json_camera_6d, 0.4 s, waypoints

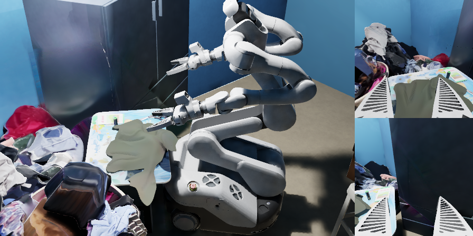R -38 -281 2246, -92 22 33, 16 -56 82, 119. L -116 15 1807, -92 25 29, 12 -53 84, 119. Base. Camera 1263, 0 -83 -56
{"right": {"position": [-0.038, -0.281, 2.246], "rotation": [-0.366, -0.801, -0.474, 0.160, -0.555, 0.816], "gripper": 0.119}, "left": {"position": [-0.116, 0.015, 1.807], "rotation": [-0.362, -0.809, -0.463, 0.122, -0.534, 0.837], "gripper": 0.119}, "base": [0.000, 0.000, 0.000]}

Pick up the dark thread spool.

{"right": {"position": [-0.038, -0.281, 2.246], "rotation": [-0.366, -0.801, -0.474, 0.160, -0.555, 0.816], "gripper": 0.119}, "left": {"position": [-0.116, 0.015, 1.807], "rotation": [-0.362, -0.809, -0.463, 0.122, -0.534, 0.837], "gripper": 0.119}, "base": [0.013, -0.015, 0.000]}
